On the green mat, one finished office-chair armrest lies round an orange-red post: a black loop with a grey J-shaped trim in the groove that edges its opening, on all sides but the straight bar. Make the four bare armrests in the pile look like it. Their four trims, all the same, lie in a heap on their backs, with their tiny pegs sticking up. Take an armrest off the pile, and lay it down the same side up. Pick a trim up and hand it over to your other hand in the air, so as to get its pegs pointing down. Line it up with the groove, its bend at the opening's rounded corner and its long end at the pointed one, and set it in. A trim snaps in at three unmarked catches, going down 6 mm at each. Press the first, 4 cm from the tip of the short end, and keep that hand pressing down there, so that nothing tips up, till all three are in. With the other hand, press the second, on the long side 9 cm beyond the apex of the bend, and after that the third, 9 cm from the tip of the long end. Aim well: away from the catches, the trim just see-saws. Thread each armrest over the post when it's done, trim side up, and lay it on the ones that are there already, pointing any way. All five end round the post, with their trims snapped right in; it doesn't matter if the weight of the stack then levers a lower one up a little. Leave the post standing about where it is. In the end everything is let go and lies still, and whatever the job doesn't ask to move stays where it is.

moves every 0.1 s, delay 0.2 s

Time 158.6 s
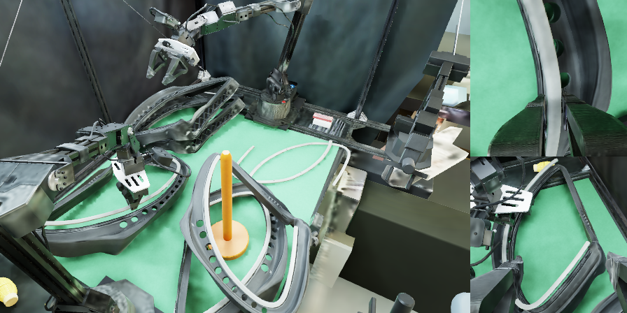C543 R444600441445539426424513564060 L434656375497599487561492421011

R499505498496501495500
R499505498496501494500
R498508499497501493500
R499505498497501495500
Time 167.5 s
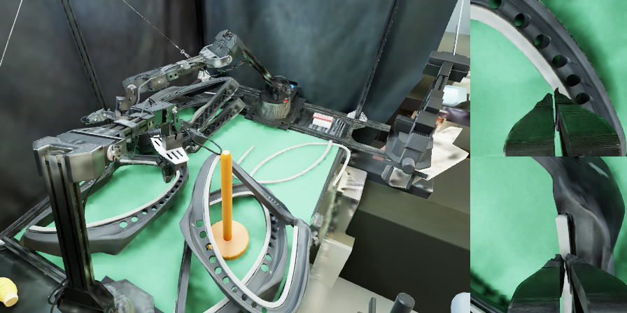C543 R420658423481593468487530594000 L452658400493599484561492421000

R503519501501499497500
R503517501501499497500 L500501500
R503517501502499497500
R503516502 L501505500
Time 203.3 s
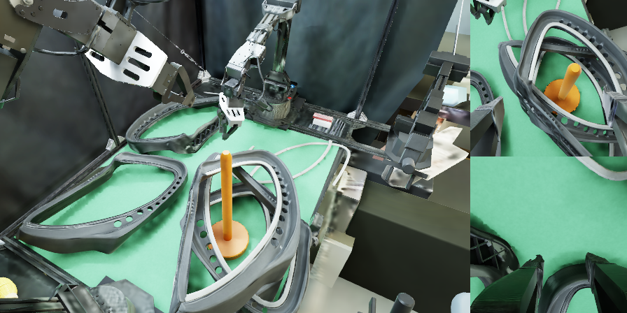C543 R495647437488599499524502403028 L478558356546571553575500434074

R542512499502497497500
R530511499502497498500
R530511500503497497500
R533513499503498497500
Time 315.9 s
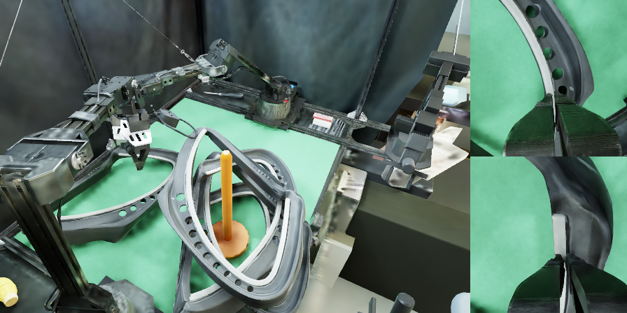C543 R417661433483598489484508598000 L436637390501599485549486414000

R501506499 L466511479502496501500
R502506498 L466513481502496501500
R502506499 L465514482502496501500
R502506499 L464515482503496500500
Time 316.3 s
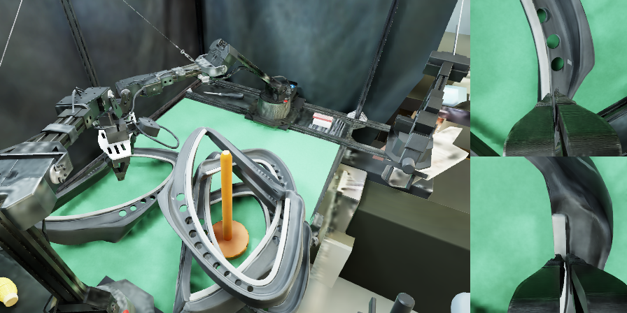C543 R417661433483598489484508598000 L425639382501599489552490415000

R502506499 L464515482503496500500
R501506499 L464515483503496500500
R502506499 L464516482502496501500
R501506499 L465516482502496501500
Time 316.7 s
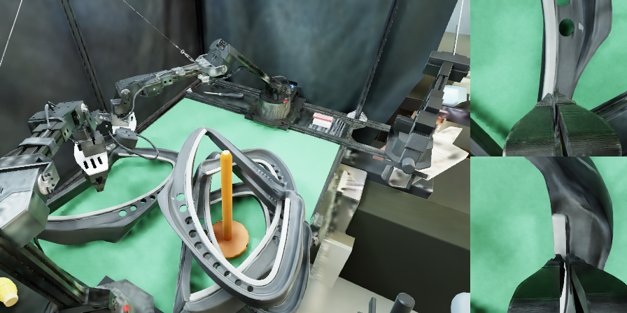C543 R417661433483598489484508598000 L411643375501600495555495417000

R502506499 L464517482502495500500
R502507499 L465517483502495500500
R501506499 L474515487501496499500
R501506499 L481513490501497499500
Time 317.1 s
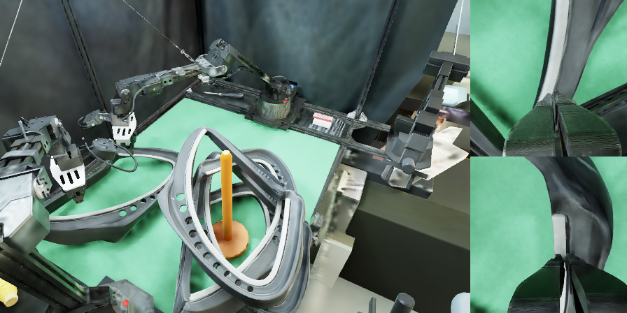C543 R417661433483598489484508598000 L400646370500600498558499419000

R502506499 L485514492
R502506499 L490514494
R502506499 L495514497
R501506499 L499515499
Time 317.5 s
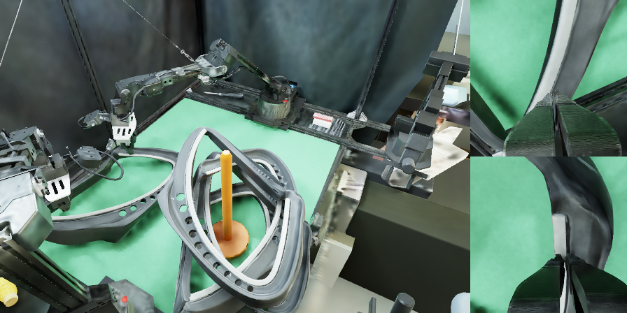C543 R417661433483598489484508598000 L394649367499600501559501420000

R502506499 L500516499
R502506499 L501518498498499498500
R502506499 L500518499
R502506499 L500518498498499498500
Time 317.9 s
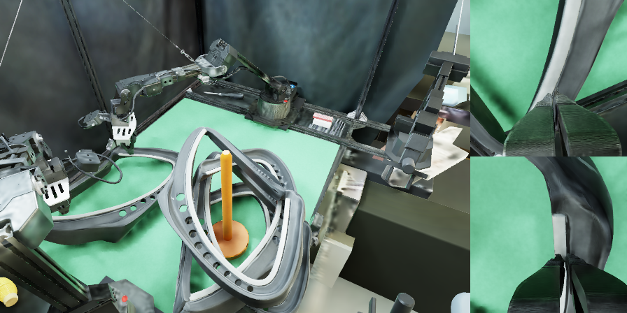C543 R417661433483598489484508598000 L394652367499600502559502420000

R502506499 L500518498497499498500
R502506499 L500516498497499498500
R501505499 L500516498497499498500
R502506499 L500516497
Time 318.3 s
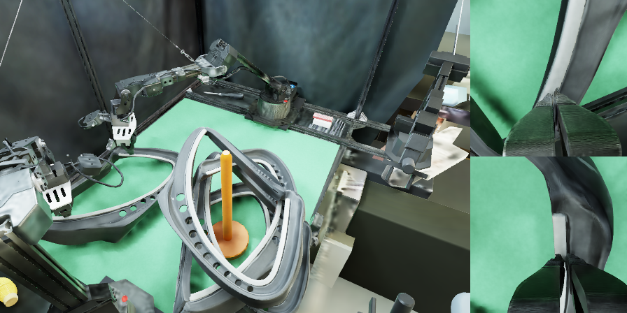C543 R417661433483598489484508598000 L394655367500600502559502420000

R502506499 L500514498
R502506499 L500513497
R502506499 L501512497
R502506499 L501510497
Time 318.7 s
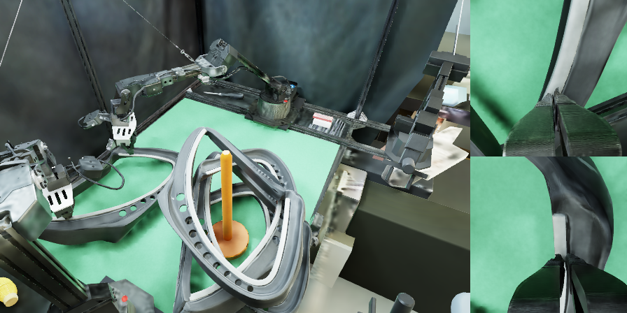C543 R417661433483598489484508598000 L394657367500600501559501420000

R502506499 L500508498
R502506499 L500509497
R502506499 L500508498
R502506499 L500509498
R501506500 L501508498
R502506499 L500508498
R501504499 L500507498
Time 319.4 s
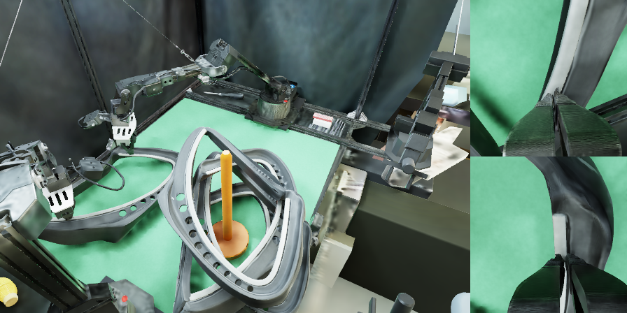C543 R417661433483598489484508598000 L394657367500600501559501420000

R502507500 L500507498
R502506499 L500506499
R502506499 L501507498
R502507500 L500507498
R501506500 L501507498
R501506500 L501507498
R502507499 L501507499
R502506499 L500506499
R502506499 L500507498
R502506499 L500504498
R502505499 L501501498
R502501499 L501493498
R502497499 L501486499
R503486501 L503481502499502499500
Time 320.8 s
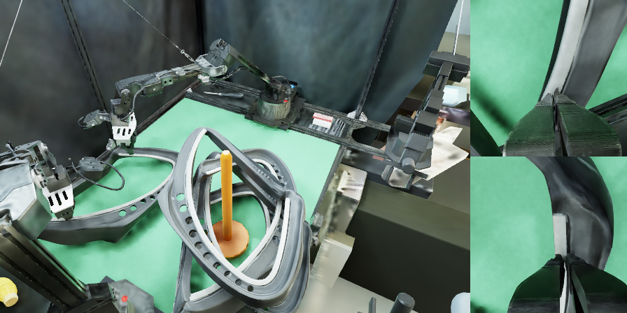C543 R417661433483598489484508598000 L394657366501600500560500420000

R504477503 L505477505501505498500
R508465508499499502500 L512482507500509496540
R511456513498498505500 L517487508499512495540
R509459514498498506500 L514491508500510496540
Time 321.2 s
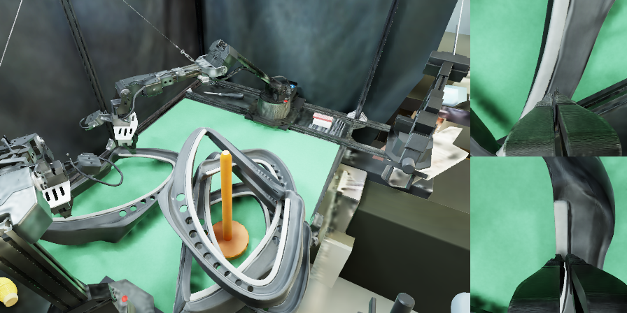C543 R420659434487599491484506598000 L396652366504600498556496417010

R511461517498498507540 L515494508500510495540
R516464523498497507540 L517497508499511494533
R518463525498497507540 L519498509498512494518
R519463526498497507540 L519500508498512494505
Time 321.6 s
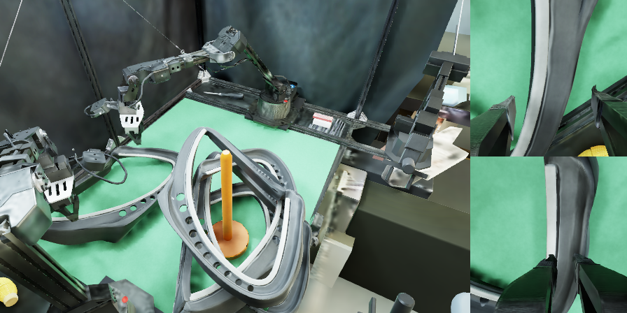C543 R426650438483598489480507598030 L402650367510599495544491411070

R519464529498498507532 L518501508499511494500
R519465531498498508517 L517502508499510495500
R520466532498498508505 L514504507499509496500
R520467532498498508500 L513506506499507496500
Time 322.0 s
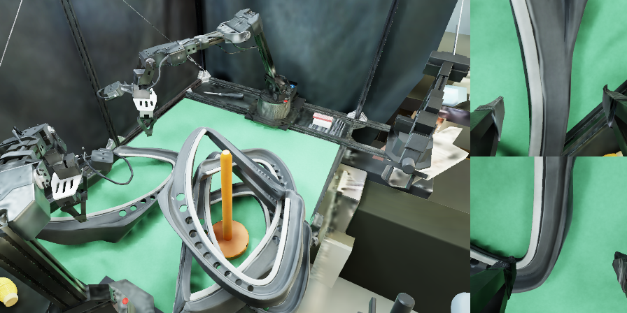C543 R435639446476596486474507596074 L408651369516598491530486406074

R520468531499498507500 L511506505499506497500
R520469530499498507500 L508506503500504498500
R521470530499498507500 L506507502
R521471529499498507500 L505508501
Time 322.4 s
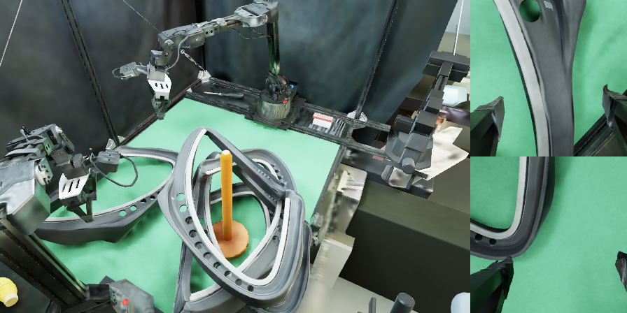C543 R443631454471594484470507595075 L411653370518598489524485404074

R522471530499498506500 L504506500
R522474530499498506500 L503504500
R522474529499498506500 L503502500
R522475529500498506500 L504502500
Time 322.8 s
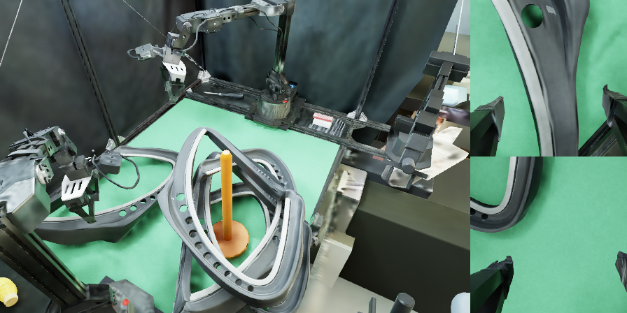C543 R453620463464591482465505594075 L411654370518598490524486404074

R523476528500498505500 L503502500
R521479526500498504500 L502501500
R514486520500499503500
R511490517500500502500
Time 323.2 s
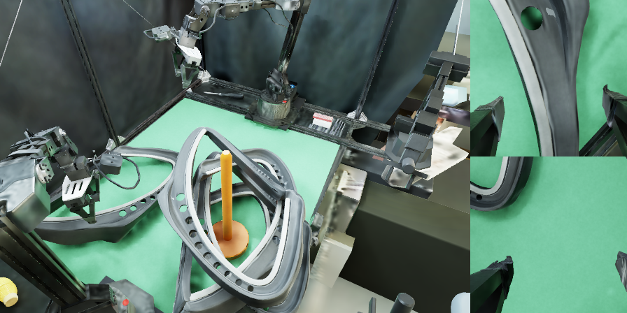C543 R460612470459589480461503592075 L411654370518598489523485404074

R510490515500500502500
R509491514500500502500
R507492512
R505495511500500501500
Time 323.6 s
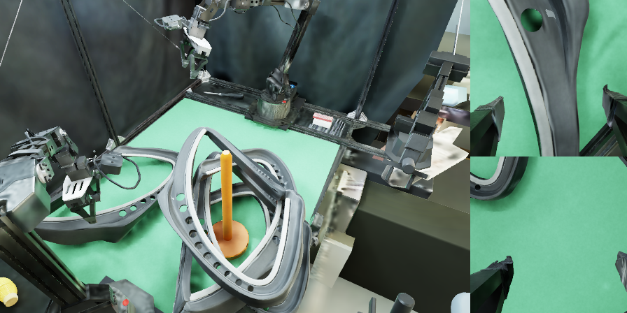C543 R465608474457587478460503592075 L412654370519598489523485404074

R503497510
R502497509501500501500
R502497508
R502498509
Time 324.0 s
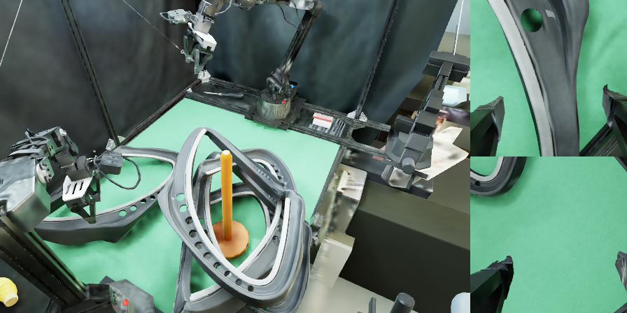C543 R467605477455586478459502591075 L412655370519598489523485404074

R502497509
R500499508
R498500505
R497502504
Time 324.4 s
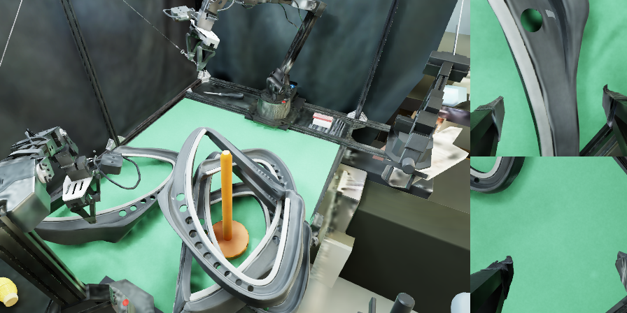C543 R469604478455586478458501591075 L412655370519598489523485404074

R497502504
R497502504
R497501504
R497502503
R498501501
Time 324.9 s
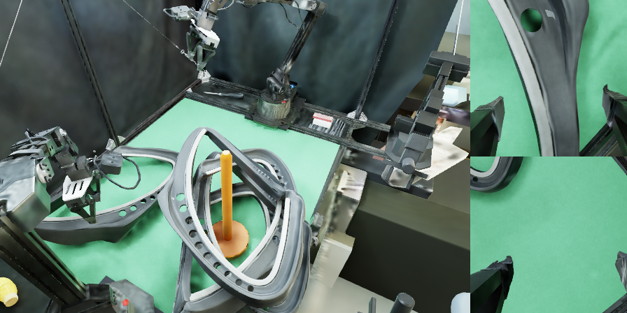C543 R468604479455587478459501591075 L412655370519598489523485404074

R498501500
hold
hold
hold
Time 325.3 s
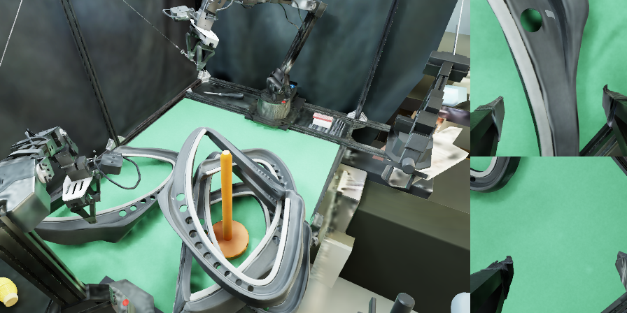C543 R468605479455587479459501591075 L412655370519598489523485404074

hold
L501503500
L501505500
L502511499
L504517498499501499500
L505522498
L505525497
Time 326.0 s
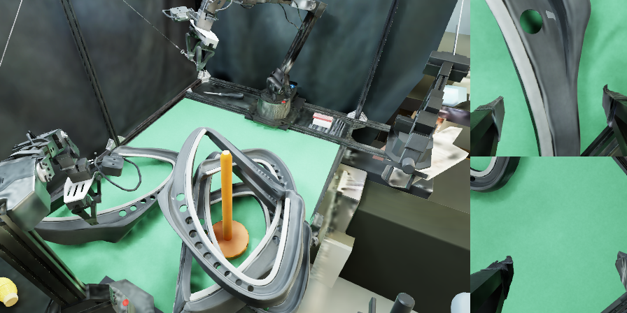C543 R468605479455587479459501591075 L412658370519598489522484404074

L505525497
L504523497
L504519497
L504515498
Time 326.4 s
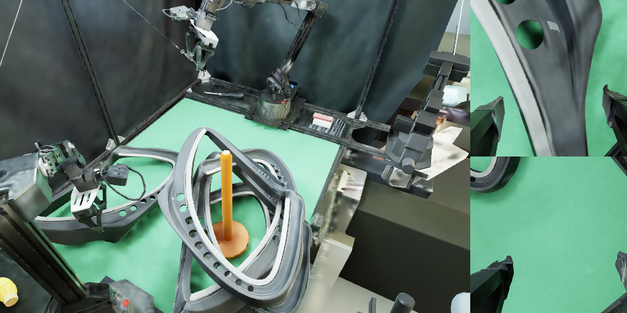C543 R468605479455587479459501591075 L414666369519597489522484404074

L503511498
L502508499
L501504499
L500503498
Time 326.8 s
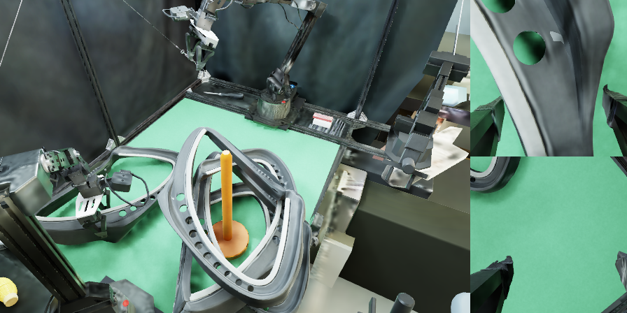C543 R468605479455587479459501591075 L415670369519597489522484404074

L501502498500500500460
L501502499500500500460
L500501499500500500460
L500500501500500500460
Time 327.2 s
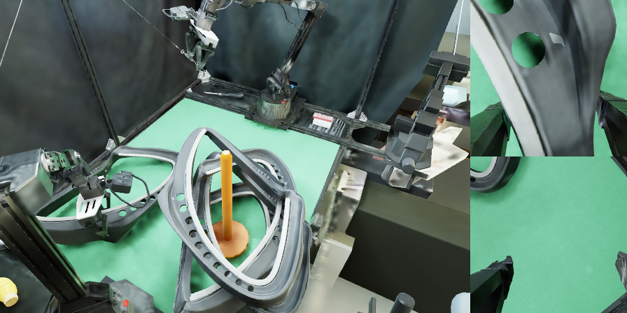C543 R468605479455587479459501591075 L415670368519597488522484404054

L500501500500500500460
L500501500500500500460
L500499500
L500497500
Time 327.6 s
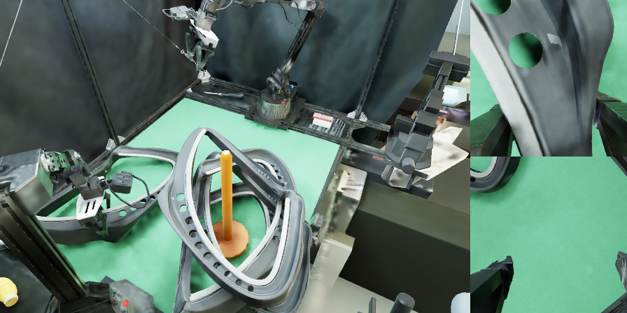C543 R468605479455587479459501591075 L415670368519597488522484404054

L500491500
L500484500
L498472500
L496462502
L495452503503499502490
L494447503504499502490
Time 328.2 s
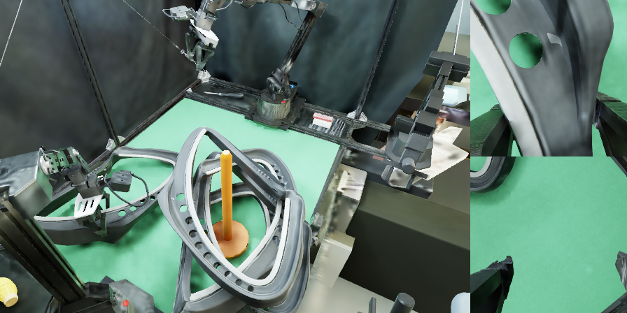C543 R468605479455587479459501591075 L416663366521597485521480404054

L494450502504499502490
L493454502504499501490
L493464503504498501490
L494472503504498501490
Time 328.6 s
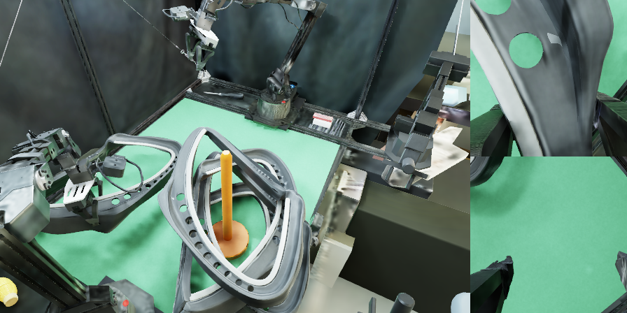C543 R468605479455587479459501591075 L415650365520597485520480404054

L495482504503499502490
L496487505503499502490
L496490506504499502490
L497491506504499501490
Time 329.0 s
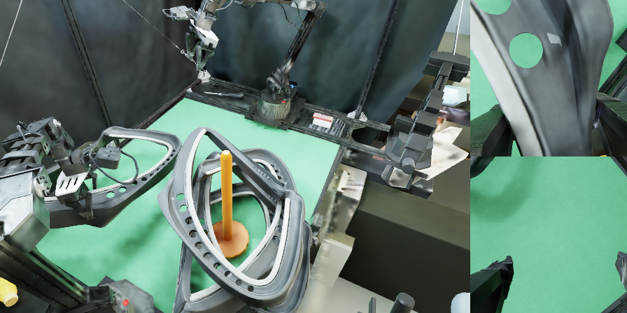C543 R468605479455587479459501591075 L414645364520597484521480404054

L497491506504499501490
L497491506504499501490
L498493504503499501490
L498496503
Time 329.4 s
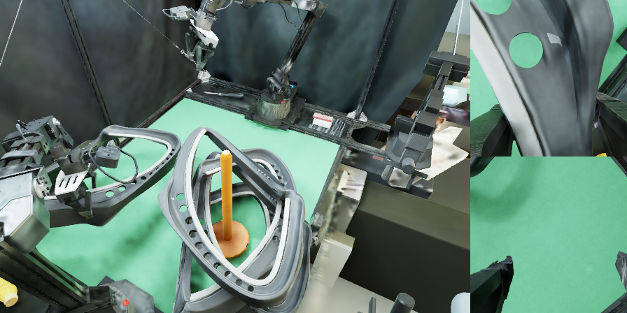C543 R468605479455587479459501591075 L414644365519597486521482404054

L499498501
hold
hold
hold
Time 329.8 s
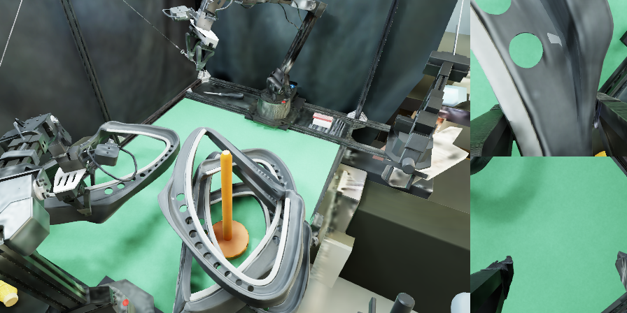C543 R468605479455587479459501591075 L414643366519597488522484404054

hold
L500494500
L502488499500499499490
L503476497501497499490
L505466496501496498490
L509454493502496498490
L512447491502496498490
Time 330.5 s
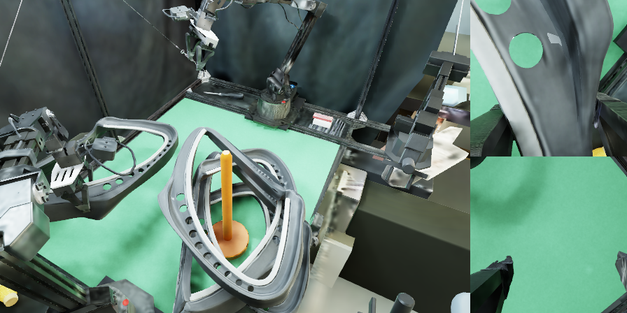C543 R468605479455587479459501591075 L414636365520597489525484404054

L518444489502496498490
L522445487501496497490
L531450485501497497490
L537455483501498497490
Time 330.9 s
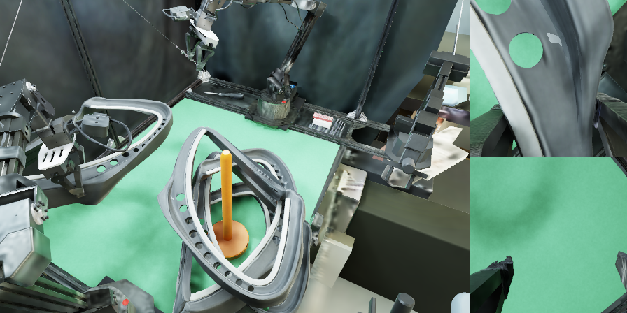C543 R468605479455587479459501591075 L420614360524597494533486407054

L544461481502500498490
L547465480502500498490
L549468479501500498490
L549469479501500498490
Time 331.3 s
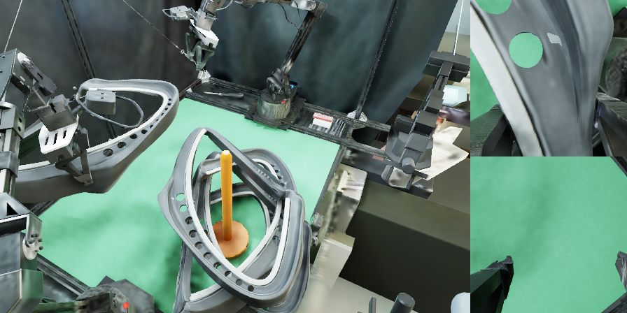C543 R468605479455587479459501591075 L435600353526597497537488408054

L548471479500499498490
L548472479500499498490
L543476482500499498490
L539480485
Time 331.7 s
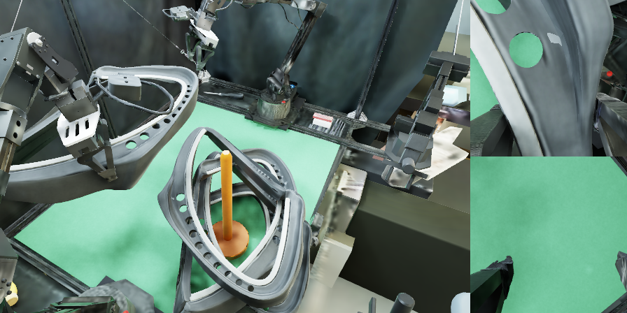C543 R468605479455587479459501591075 L450590346528596500541488409054

L533484488500500499490
L533489489
L535492488499500501490
L532495492
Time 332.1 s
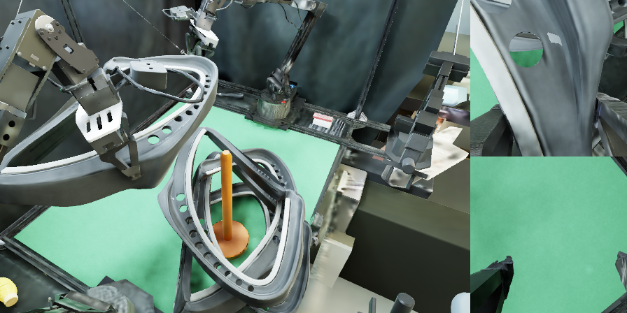C543 R468605479455587479459501591075 L462583340530595501542488410054

L534499492499500501490
L537502492
L533503494
L534505493499501501490
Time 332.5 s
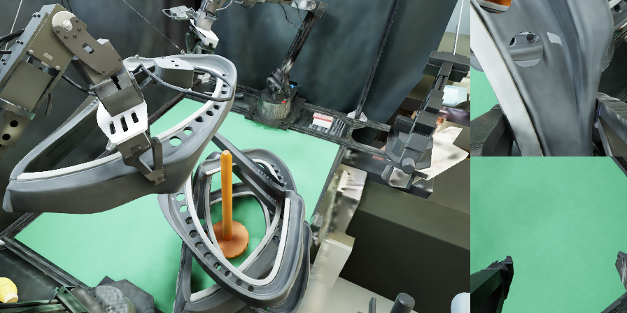C543 R468605479455587479459501591075 L473581334531595501544486411054

L536507493
L532507495
L535507493500500502490
L538508492
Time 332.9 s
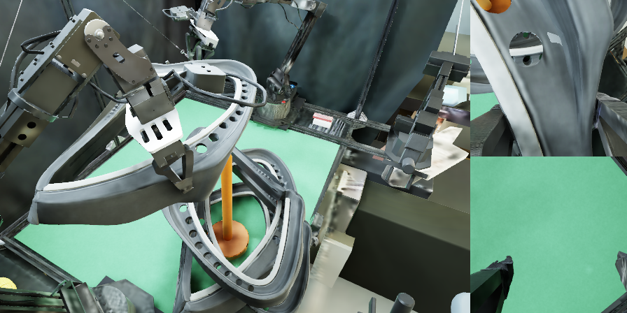C543 R468605479455587479459501591075 L484581330531595499543485411054

L533508494
L533510493500500502490
L535511494500498502490
L532515498500496502490
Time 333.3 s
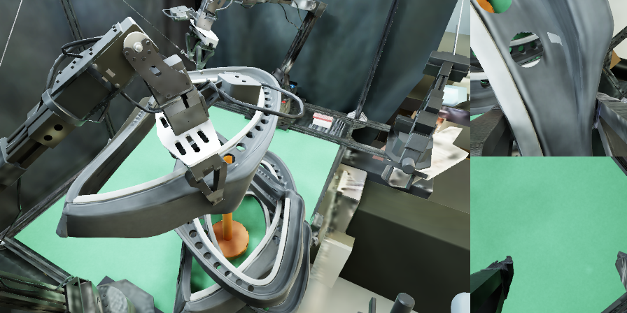C543 R468605479455587479459501591075 L495582326531595498544484412054

L528515501500496501490
L520517509500493502490
L514519515501491503490
L510523517501490503490
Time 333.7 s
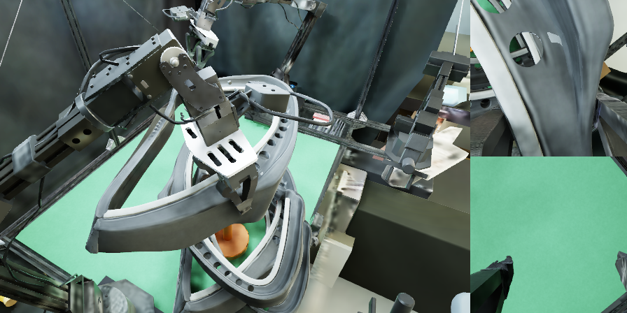C543 R468605479455587479459501591075 L504585325533595498549481415054

L509526518500489503490
L507533517500490503490
L505540515500492503490
L503546511501495503490
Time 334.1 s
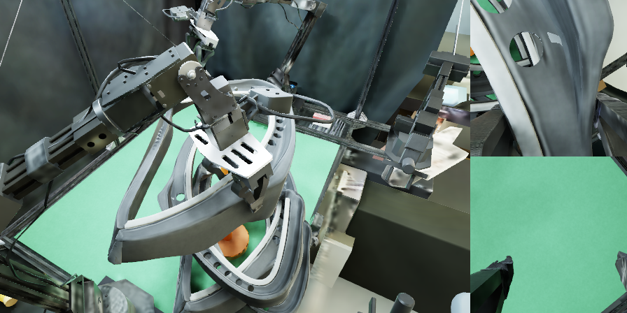C543 R468605479455587479459501591075 L507591329533595501559480421054

L500548508502497503490
L499533506502499502490
L499528505
L498528504
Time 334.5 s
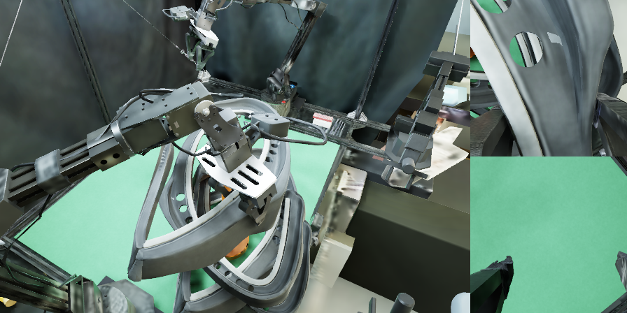C543 R468605479455587479459501591075 L508604331532595501562480424054

L498527504
L498524504502500502490
L498519504502500502490
L498517504502501503490
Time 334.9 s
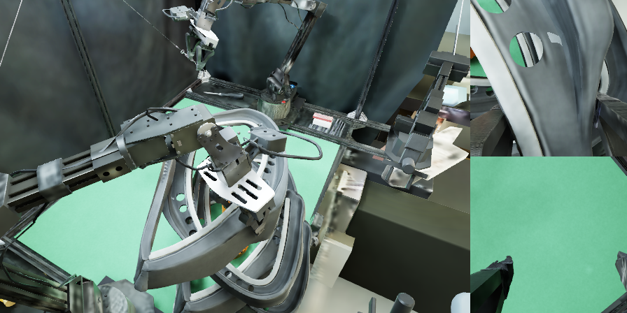C543 R468605479455587479459501591075 L508611331532595502563480425054

L498513503502501502490
L497511504502501502490
L498509503502501502490
L498508503502501502490
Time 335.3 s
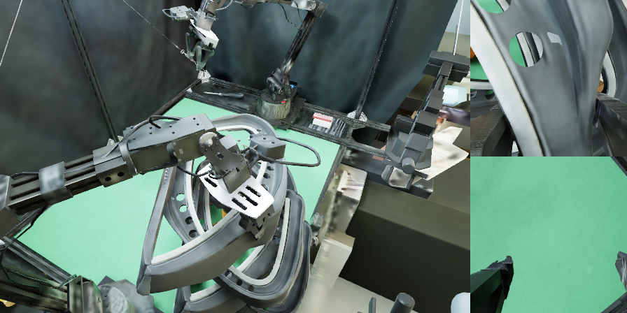C543 R468605479455587479459501591075 L508614331532595502563480425054

L497507504502501503490
L497507504502501503490
L498507503502501502522
L498506502501501502522
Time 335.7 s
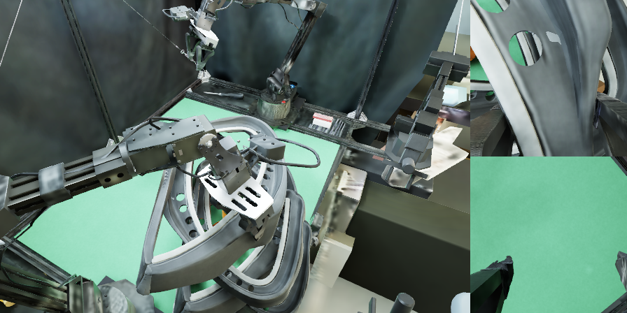C543 R468605479455587479459501591075 L508614331532595502563481425054

L499503502501500502519
L500503499
L499495500
L499488501
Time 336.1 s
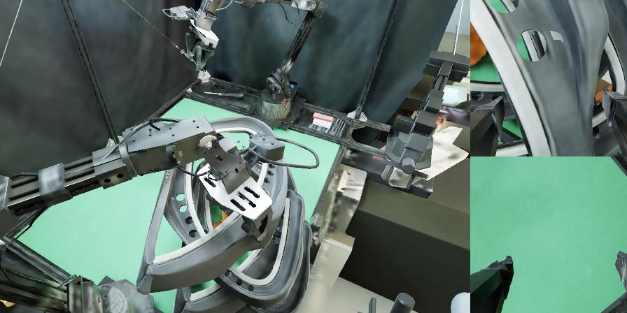C543 R468605479455587479459501591075 L507614332531595504562483424074

L499475502
L499467504
L497457504
L495452503500499499500
